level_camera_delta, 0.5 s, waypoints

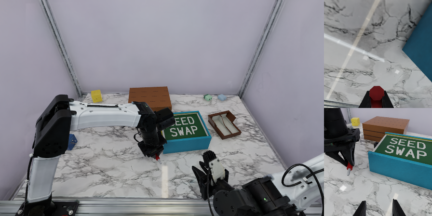R 136 516 286, -47 28 84, 87 1 49, 29. L -18 583 379, 15 99 1, 84 -13 52, 15. Camera 658, 1 64 76, 100 -1 0

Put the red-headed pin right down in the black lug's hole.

R500500500500500500501 L505434532544538483485
